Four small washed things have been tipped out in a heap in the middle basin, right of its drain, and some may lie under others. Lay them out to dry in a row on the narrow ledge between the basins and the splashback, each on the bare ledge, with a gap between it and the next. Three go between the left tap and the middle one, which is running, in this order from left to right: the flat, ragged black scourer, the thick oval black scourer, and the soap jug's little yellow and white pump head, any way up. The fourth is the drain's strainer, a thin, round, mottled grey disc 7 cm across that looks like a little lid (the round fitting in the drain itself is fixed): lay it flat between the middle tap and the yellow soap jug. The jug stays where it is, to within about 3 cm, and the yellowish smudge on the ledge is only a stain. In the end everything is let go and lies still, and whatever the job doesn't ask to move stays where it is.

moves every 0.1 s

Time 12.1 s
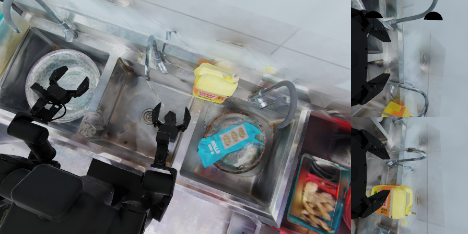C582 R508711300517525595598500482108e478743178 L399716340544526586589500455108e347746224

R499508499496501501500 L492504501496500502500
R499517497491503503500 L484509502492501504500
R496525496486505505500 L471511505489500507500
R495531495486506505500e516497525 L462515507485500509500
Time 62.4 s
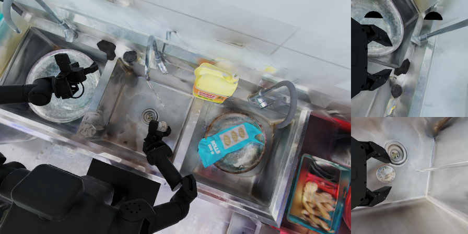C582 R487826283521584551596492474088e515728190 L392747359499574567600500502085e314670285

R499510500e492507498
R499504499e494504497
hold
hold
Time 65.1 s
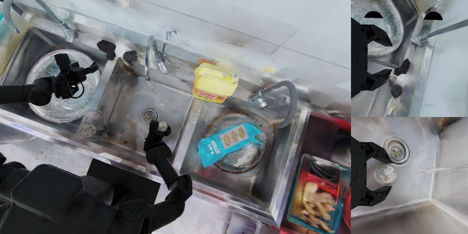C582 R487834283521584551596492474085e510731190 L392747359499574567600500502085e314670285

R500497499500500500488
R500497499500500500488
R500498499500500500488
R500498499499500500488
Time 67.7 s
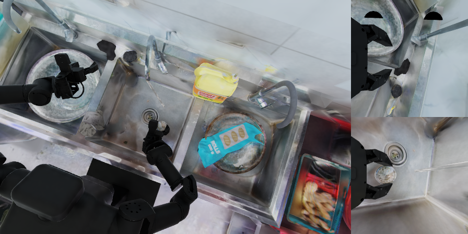C582 R488822283521584550596492474067e516726189 L392747359499574567600500502085e314670285

R512456514503501501500
R514444516503501501500
R519434520504501500500
R518431521504501501500
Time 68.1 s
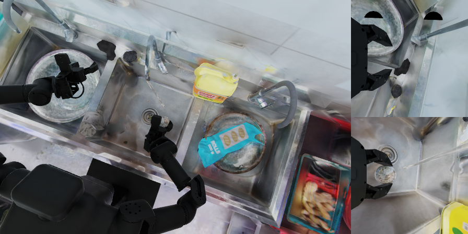C582 R493800288521583552596494472067e524719189 L392747359499574567600500502085e314670285

R519433523504501501500e515483502
R520435526504502500500e511486506
R521444533504502501500
R522450540504501501500
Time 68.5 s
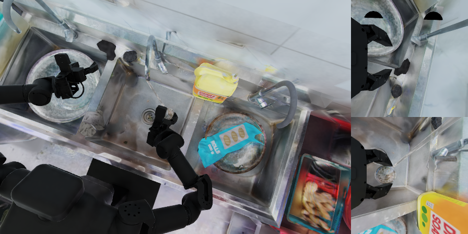C582 R499779297520582554595496470067e529713191 L392747359499574567600500502085e314670285

R525459548504502500500
R525466555504502500500
R524475561503502501500
R526478566503502501500e483497548
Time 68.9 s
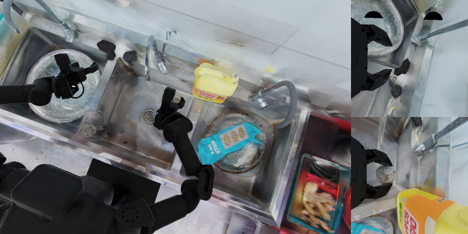C582 R510766317521580557595498468067e528710205 L392747359499574567600500502085e314670285

R526483567503502500500e480495549
R524486565503502501500
R520497556
R517506548
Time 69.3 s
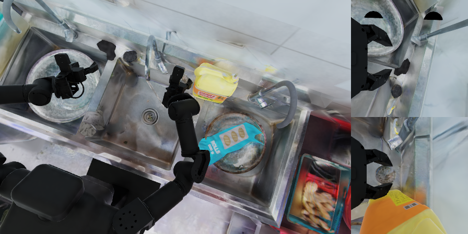C582 R520762345521577560594500466067e520706225 L392747359499574567600500502085e314670285

R511517531
R507520520
R504519509
R500515504
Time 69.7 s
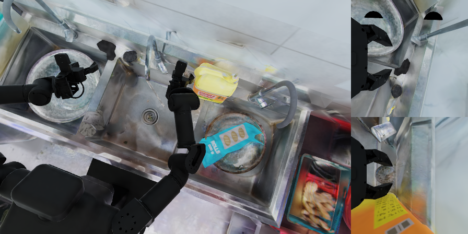C582 R523769352522578559594500466067e514704232 L392747359499574567600500502085e314670285

R499507501
R499503500
R499501500500501500514
R499501500500501500511
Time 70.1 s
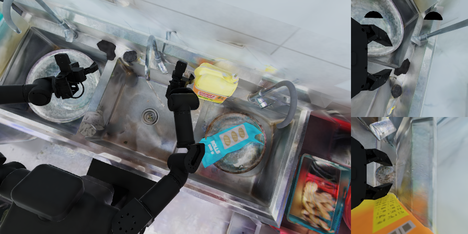C582 R524770352522577559594500465072e514704233 L392747359499574567600500502085e314670285

R498502500500500501508
R498502500
hold
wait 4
R497496490
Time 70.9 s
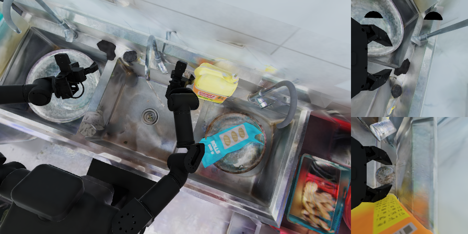C582 R523770352522578559594500465077e514705232 L392747359499574567600500502085e314670285

R493491480
R491488470
R489486465
R485482456
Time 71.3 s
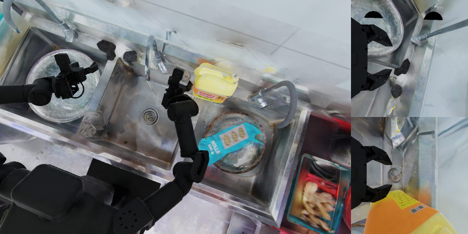C582 R519764339522578559593500464077e520708222 L392747359499574567600500502085e314670285

R482478450
R483480453
R485482459e508510468
R489487469e504508477
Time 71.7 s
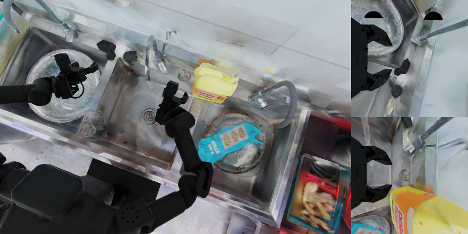C582 R512756322522578559594500465077e526711209 L392747359499574567600500502085e314670285

R490490477
R497495488
R499498497
hold
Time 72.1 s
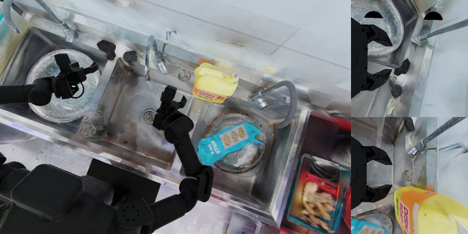C582 R510755318522578559594500465077e527712205 L392747359499574567600500502085e314670285

hold
hold
hold
hold
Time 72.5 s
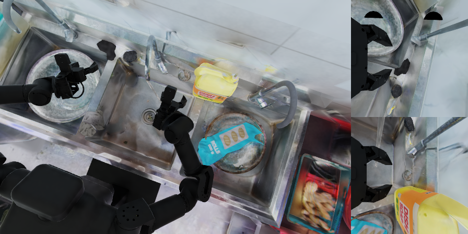C582 R510755318522578559594500465077e527712205 L392747359499574567600500502085e314670285

hold
hold
hold
hold
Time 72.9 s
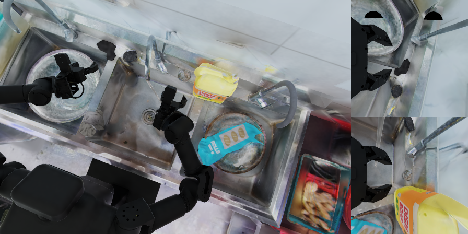C582 R510755318522578559594500465077e527712205 L392747359499574567600500502085e314670285

hold
hold
hold
hold
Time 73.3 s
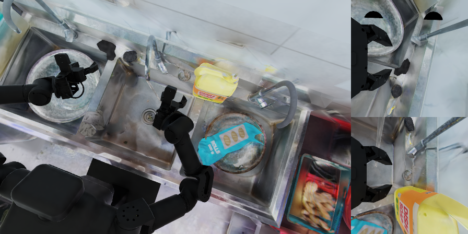C582 R510755318522578559594500465077e527712205 L392747359499574567600500502085e314670285

done
